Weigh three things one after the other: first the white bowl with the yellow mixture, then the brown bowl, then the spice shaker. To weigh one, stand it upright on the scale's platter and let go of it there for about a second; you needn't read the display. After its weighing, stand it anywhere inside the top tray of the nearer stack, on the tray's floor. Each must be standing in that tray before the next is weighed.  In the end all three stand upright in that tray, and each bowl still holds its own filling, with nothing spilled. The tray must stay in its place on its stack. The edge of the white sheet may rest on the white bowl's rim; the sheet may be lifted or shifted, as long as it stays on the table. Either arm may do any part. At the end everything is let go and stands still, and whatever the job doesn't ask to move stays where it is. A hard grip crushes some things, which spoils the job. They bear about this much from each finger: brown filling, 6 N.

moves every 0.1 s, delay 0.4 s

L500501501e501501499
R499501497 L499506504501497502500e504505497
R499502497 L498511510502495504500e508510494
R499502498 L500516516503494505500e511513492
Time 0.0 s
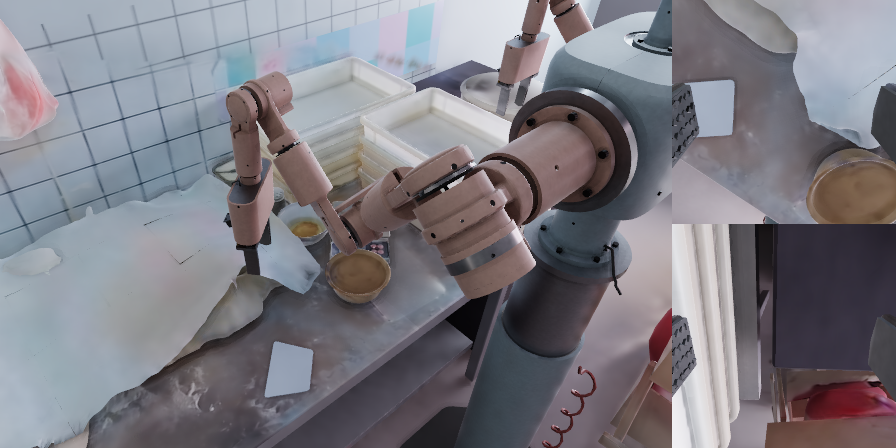C541 R621665565498600500575501566082e670631553 L462680432500600498514502599082e507647414

R499501498 L502518521505492506500e514516490
R499501498 L506520526506492506500e516517488
L510521530508492505500e518518487
L516521534510491504500e520518486
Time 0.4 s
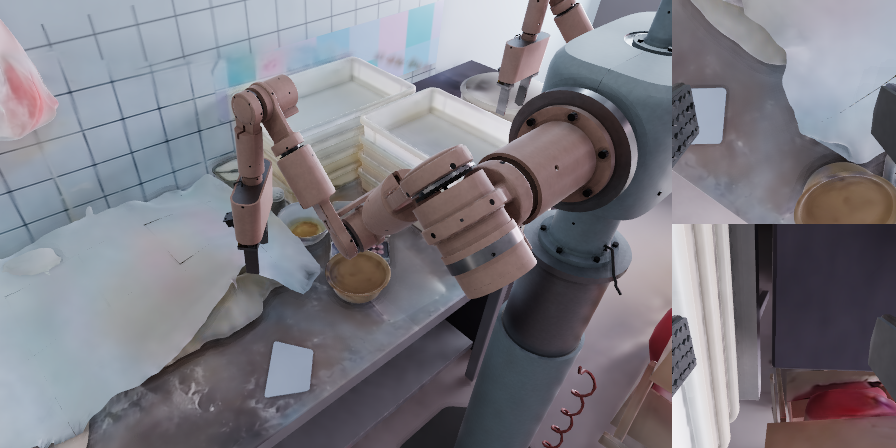C541 R621665565498600500575501566082e670631553 L461682435495600500507501600082e508649413

L523521536511491502500e521518485
L529519537512492499500e521517485
L532517535513492497500e521515485
L534514532512493496500e520514485
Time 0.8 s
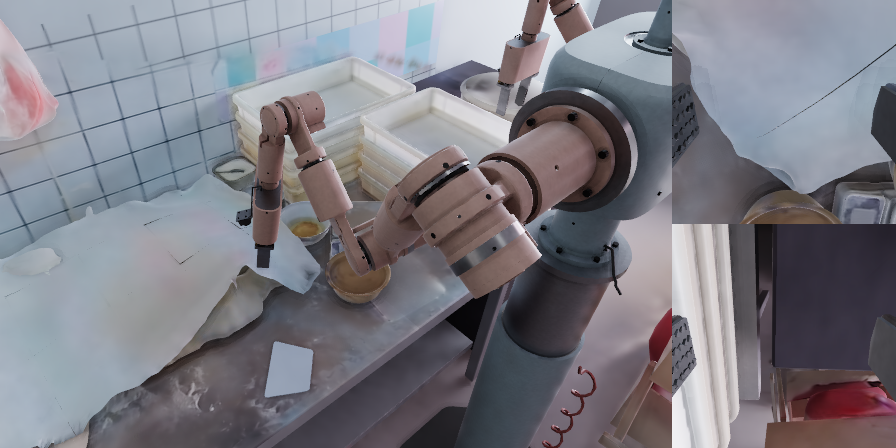C541 R621665564498600500575501566082e670631553 L464690450484598512491487599082e516657408

L534512528510494496500e518512486
L531509522509495495500e515509488
L525507515507497496500e512507491
L515505508503498497500e508504495
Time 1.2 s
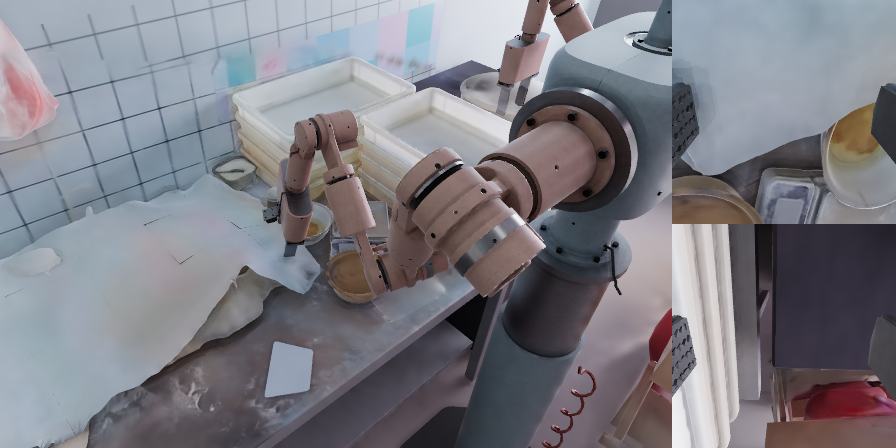C541 R621665564498600500575501566082e670631553 L476696467483595528478469592082e523663402

L506504502e503501498
L501502499
L500502498
L499502498
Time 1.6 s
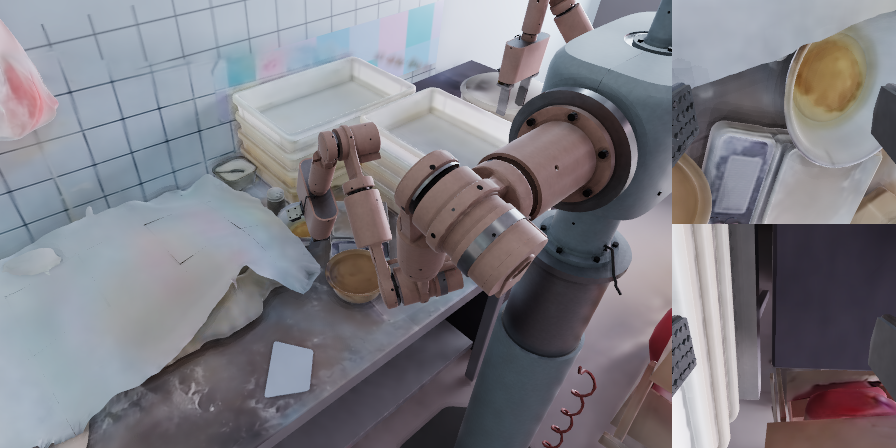C541 R621665564498600500575501566082e670631553 L486698474486592537471461587082e528666399

L499502498
L500502498
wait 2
L500505503500500500460
L501510506501500500460
L501513506500500500476e486505488
L501514506500500500487e479505486
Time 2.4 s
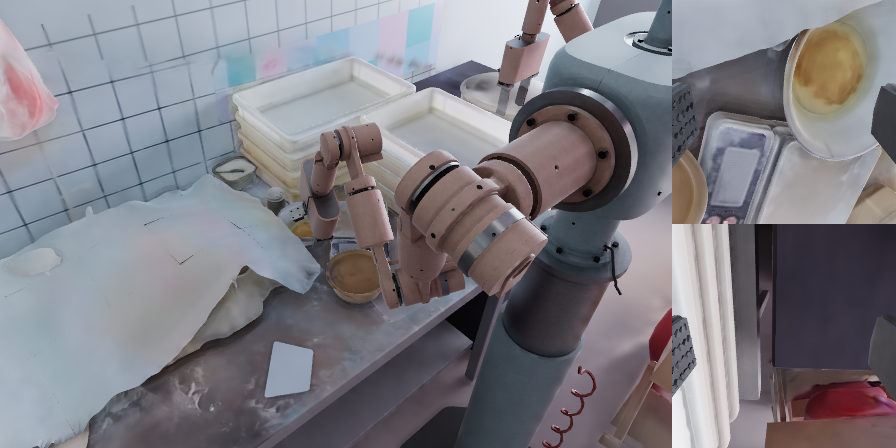C541 R621665564498600500575501566082e670631553 L487698475487592537471461587082e528666399

L499513505500501502495
L500512506
L501509504e482501492
L500508503e476501490
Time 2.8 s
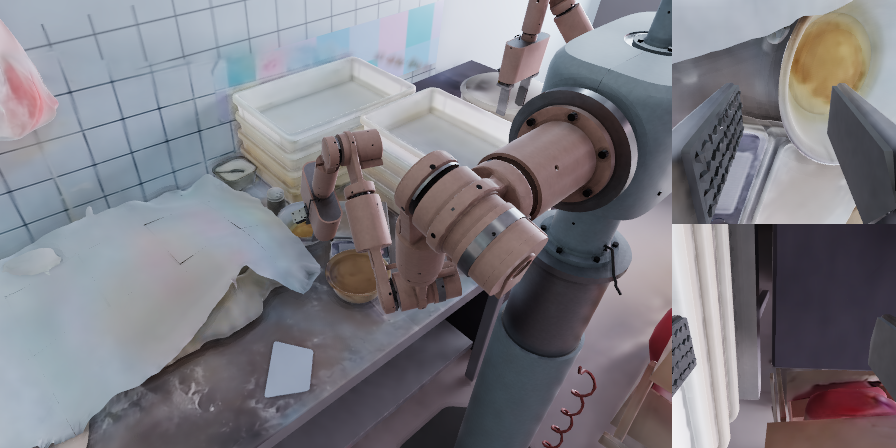C541 R621665564498600500575501566082e670631553 L488702478488591538470460586038e526667396

L497512502
L497513504
L498510503e486499495
L499507502e483498495
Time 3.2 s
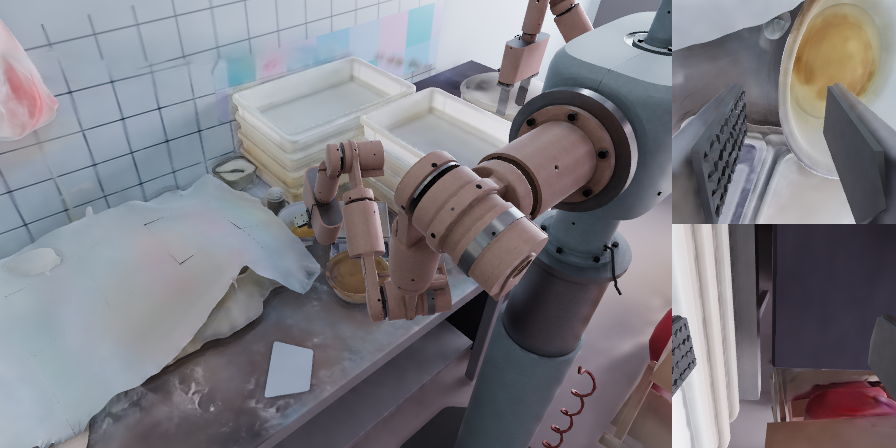C541 R621665564498600500575501566082e670631553 L488707480487591538470459586035e521668392

L498506502
L499505502
L499503501
L499501500500500500465e489498498
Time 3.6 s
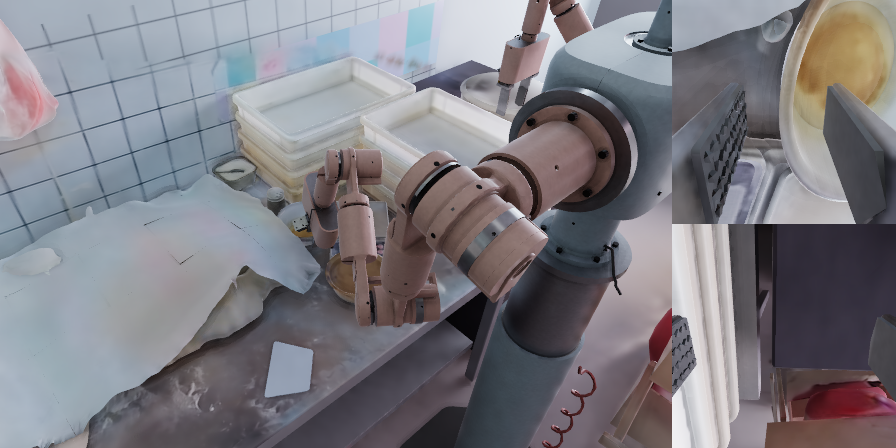C541 R621665564498600500575501566082e670631553 L488711481487591538470459586035e516668390

L500500500500500500465e490498498
L499500499499501500491
L500500499500500500494
L499500500500500500494
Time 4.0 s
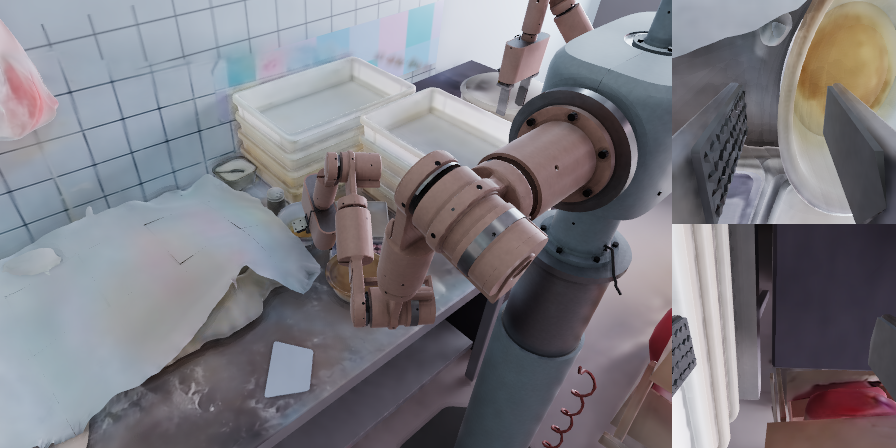C541 R621665564498600500575501566082e670631553 L487713482487591538470459586022e514668389

L500501500500500500494
L502492503
L505484506
L509477510500503500494
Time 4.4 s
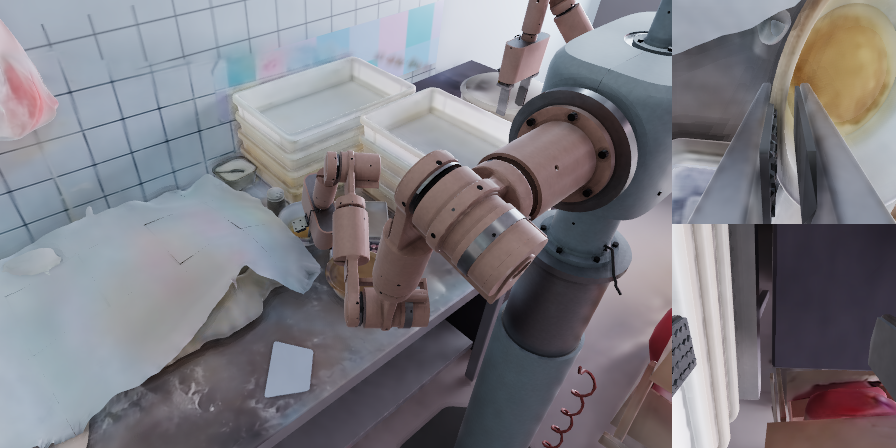C541 R621665564498600500575501566082e670631553 L487712482487591538471460587006e512667389

L513472514500505500494e487488517
L516472514500507500494e484487515
L517474511501510501494
L516480508501509500494
L513485506500508500494
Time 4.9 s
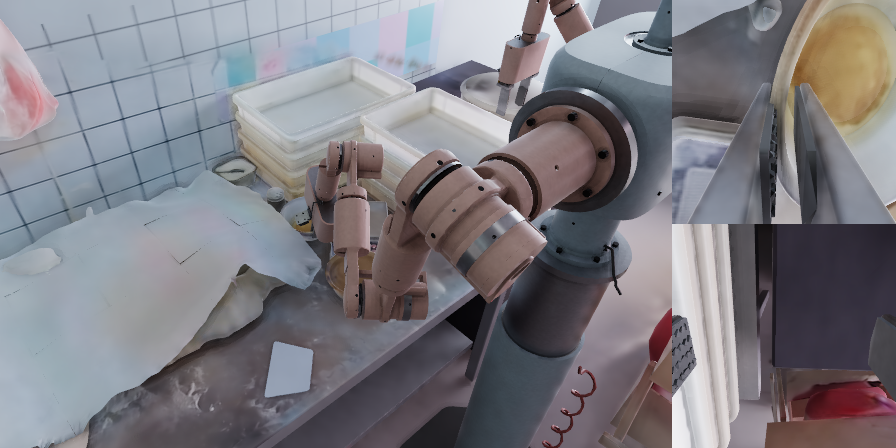C541 R621665564498600500575501566082e670631553 L491705485488592537473461588006e511665394

L507492504500504500494e490494503
L502497502e491497500
L499499500
hold
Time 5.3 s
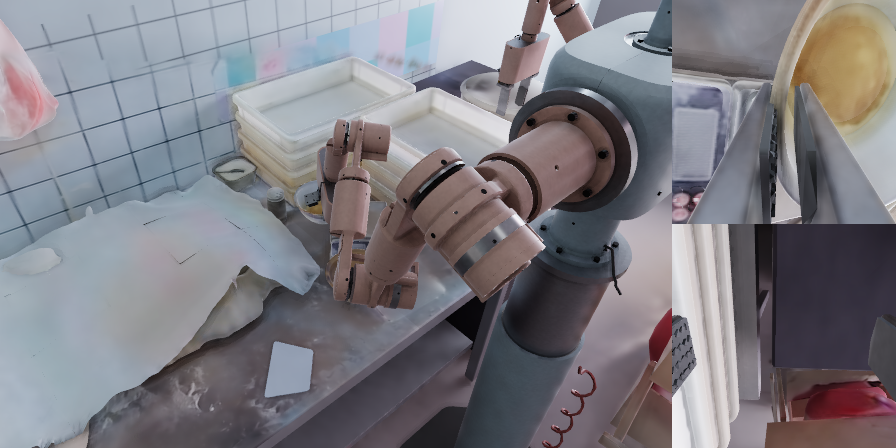C541 R621665564498600500575501566082e670631553 L497698487493592538484461591006e507661398

hold
hold
L509500504501507500494e494498499
L531503507501521500494e483494498
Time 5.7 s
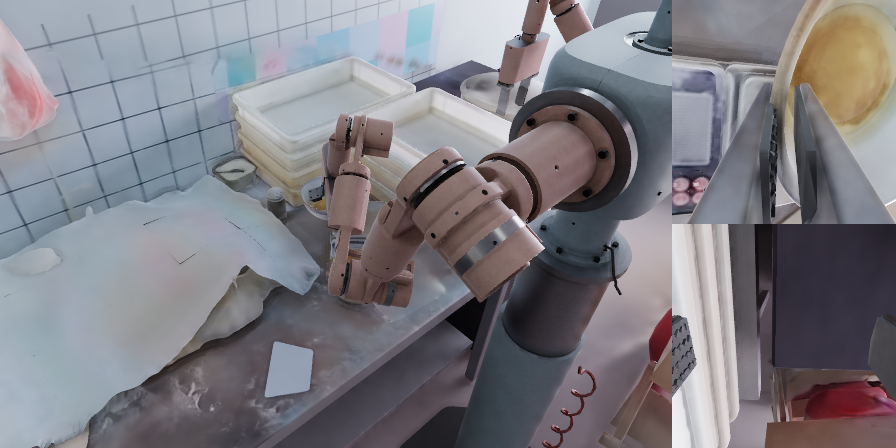C541 R621665564498600500575501566082e670631553 L499696488494592538486461591006e505660399

L546507504500529500494e476490497
L537508499499523500494e480491498
L514504498499510500494e490495500
hold
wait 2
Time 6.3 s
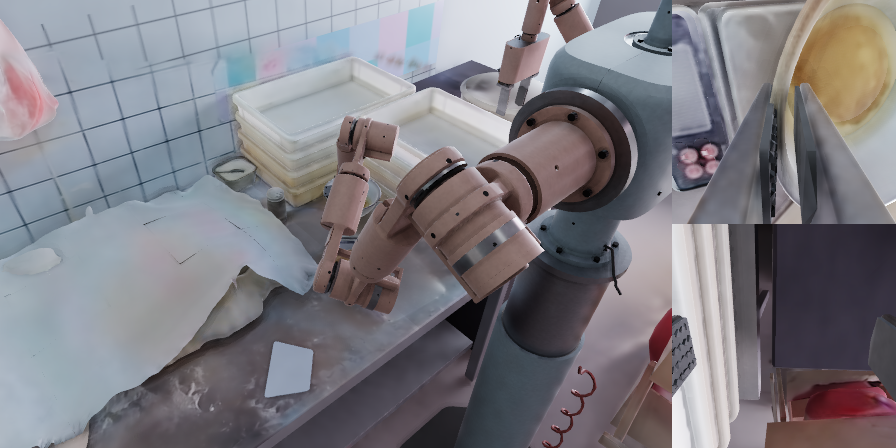C541 R621665564498600500575501566082e670631553 L512698490507592539513460591006e499658398

hold
L500502500
L500503500
L500504499
L500504499
L501504499500499501494
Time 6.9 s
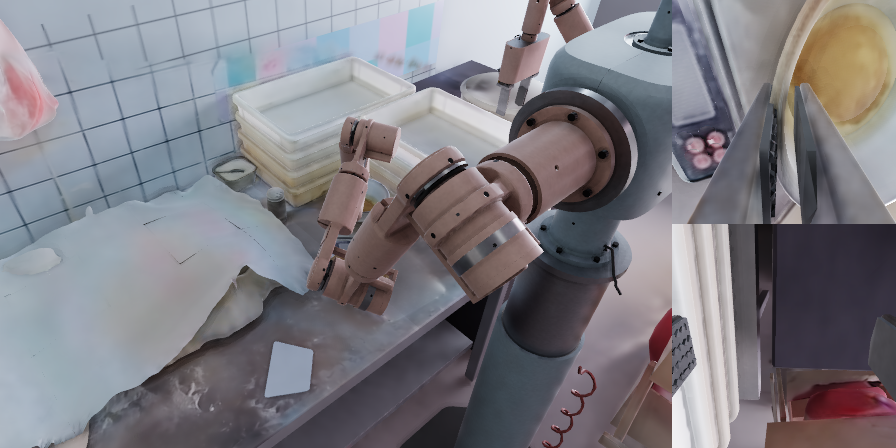C541 R621665564498600500575501566082e670631553 L514699490509592538518461590006e497657398

L501503500
L501502500
L500503499
L500503500
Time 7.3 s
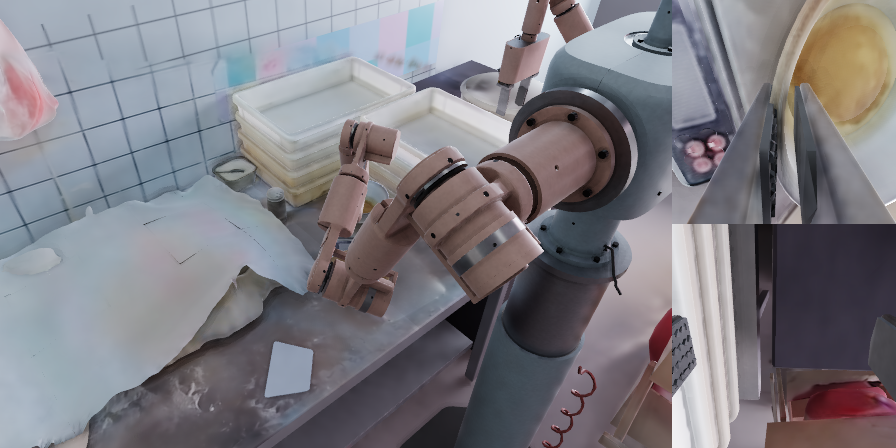C541 R621665564498600500575501566082e670631553 L514700490508592538518461590006e497657397

L500503500
L500503499
L500502499
L500502500
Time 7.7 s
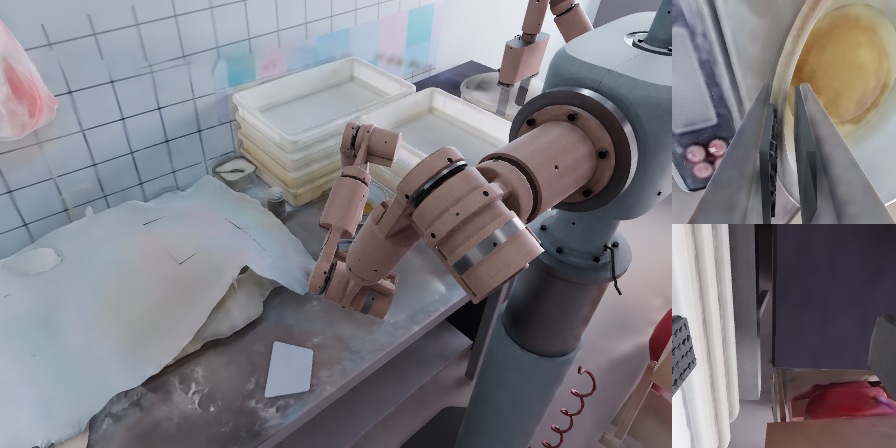C541 R621665564498600500575501566082e670631553 L514701490507592538517461591006e498658397

L500503500
L500503500
hold
L500502499
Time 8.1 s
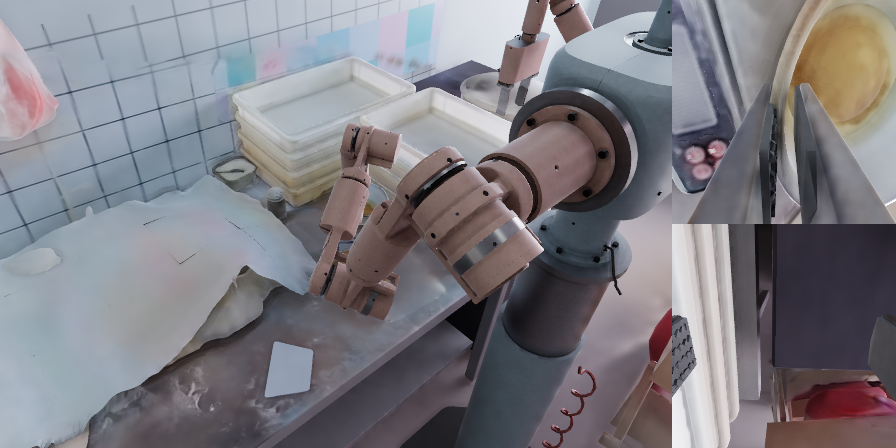C541 R621665564498600500575501566082e670631553 L514702490507592538517461590006e498658397

L500502499
L500501500499500500524
L500501500499500500524
L501500500500500500510
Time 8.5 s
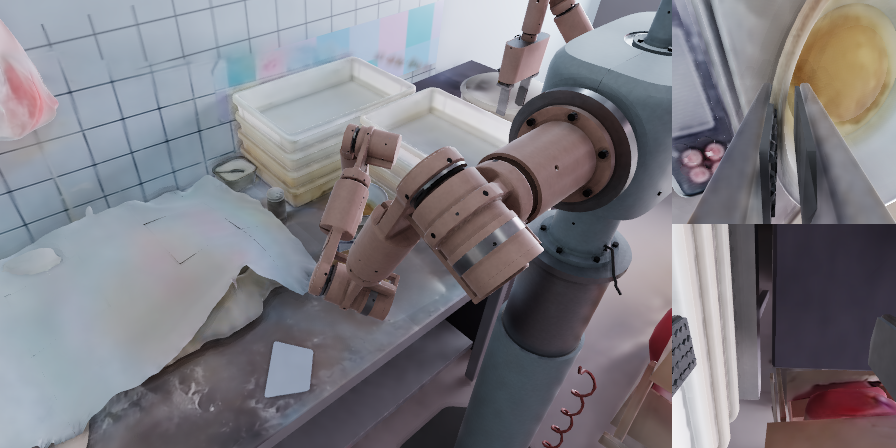C541 R621665564498600500575501566082e670631553 L514702490507592539517460590006e498658397

hold
hold
hold
hold
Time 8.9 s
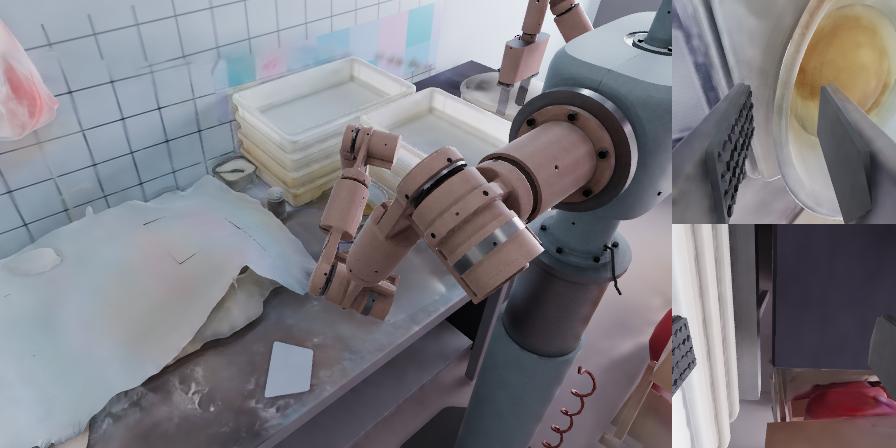C541 R621665564498600500575501566082e670631553 L514702490507592539517461590029e498658396

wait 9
L499500500500501499470
L499500500500501499470
L499486500500500500494
L500473500500500500494
L499459500500501500494
L500449502
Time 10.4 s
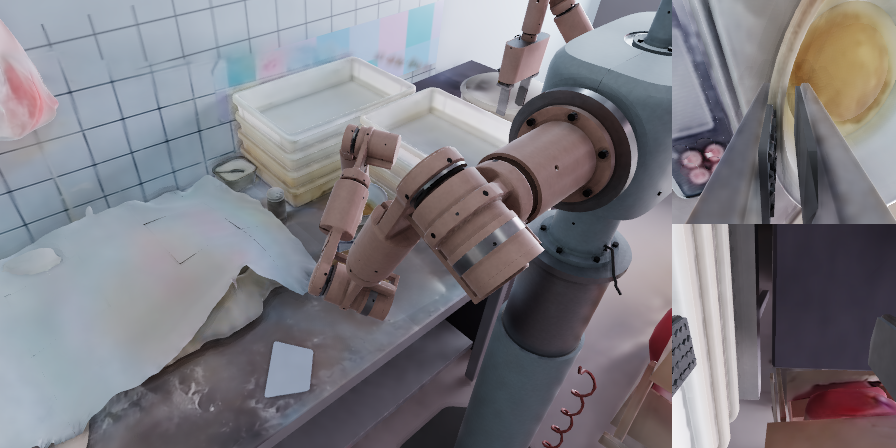C541 R621665564498600500575501566082e670631553 L514702490508592539518460590007e497658397

L499444503
L499442503
L500441503
L500440503
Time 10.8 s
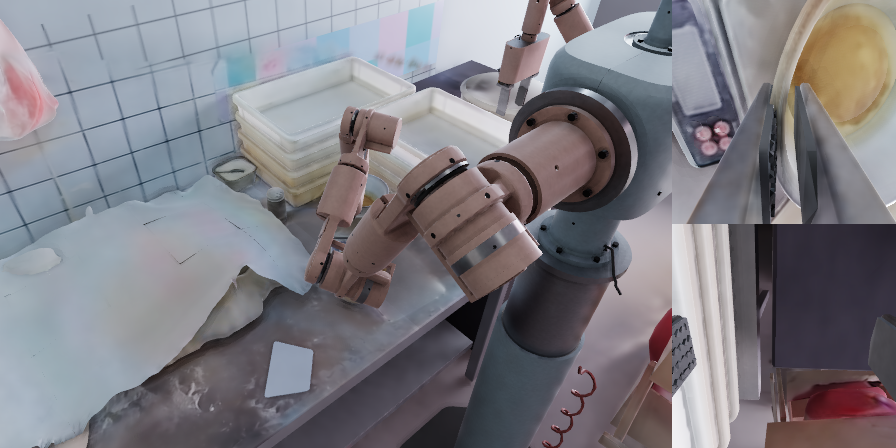C541 R621665564498600500575501566082e670631553 L514691489508593537518463591007e496653402

L500440503e486459524
L500441502e484455522
L499443501
L499444502
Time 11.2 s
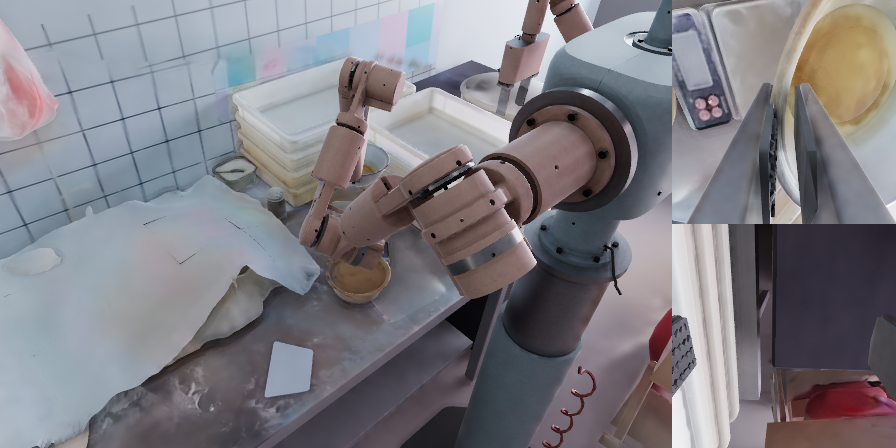C541 R621665564498600500575501566082e670631553 L513665489507593537518463591007e492639414

L501453502
L501461502e490465508
L501479501e490479501
L499493501
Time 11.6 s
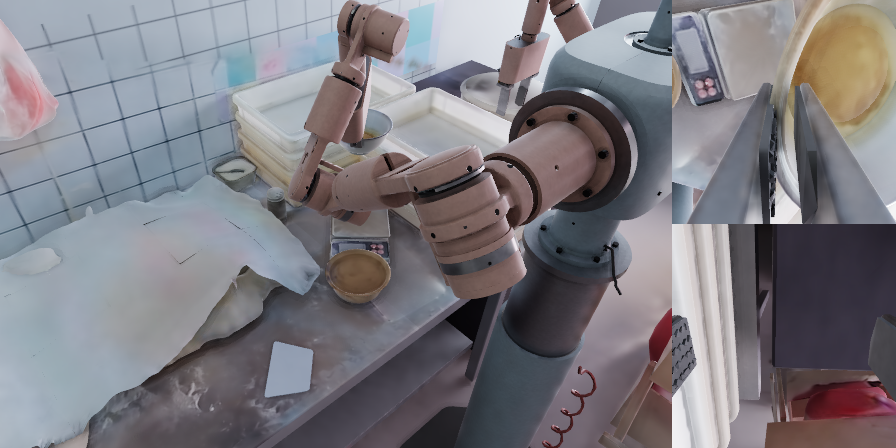C541 R621665564498600500575501566082e670631553 L513644489507593537518462591007e489625422

hold
hold
hold
hold
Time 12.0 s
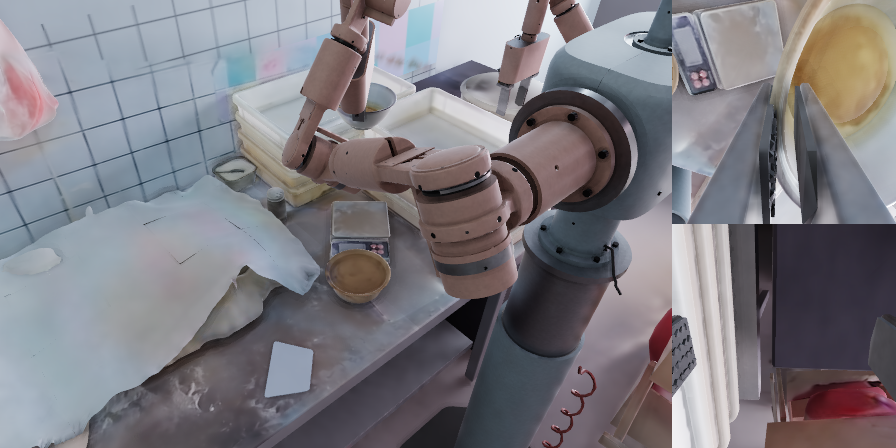C541 R621665564498600500575501566082e670631553 L514631490508592538518461590007e488613426

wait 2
L508502502500504500494e501500501
L529507509500513501494e506498505
L555515515499524501494e511496509
L577523516499533501494e517493513
L589529512499536501494e521492515
L592533505499537500494e523491516
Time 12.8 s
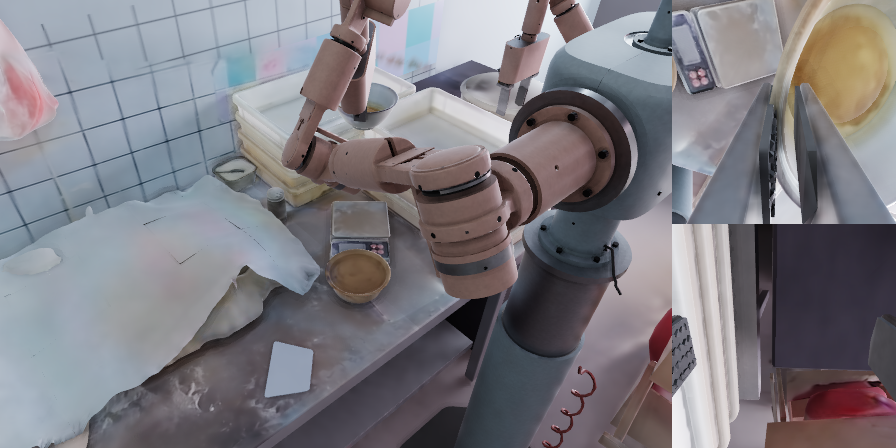C541 R621665564498600500575501566082e670631553 L518633492510592537526461589007e489613427

L586533499499534499494e523491515
L573530495499528498494e521492513
L555524494500520498494e517494509
L531515495500511499494e510496505
